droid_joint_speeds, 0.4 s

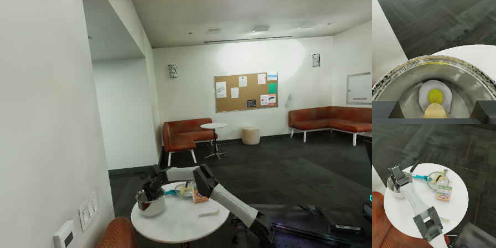R joints -22 152 142 -32 2 2, 602 -254 54, 66 -31 -68, -42 -91 0, 32. Camera 138 696 646, 21 -97 -14, -98 -20 -9

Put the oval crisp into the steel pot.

[0.00, 0.05, -0.02, 0.07, 0.00, 0.00, 0.75]
